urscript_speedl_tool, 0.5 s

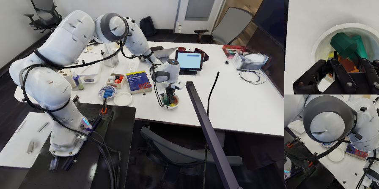R 206 800 645, 7 100 -6, -15 7 99, 38. Camera 850, 0 75 66, 100 0 0

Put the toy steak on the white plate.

speedl(in_tool([-0.010, 0.004, -0.063, -0.01, 0.01, 0.04]), a=5)
rq_move(254)
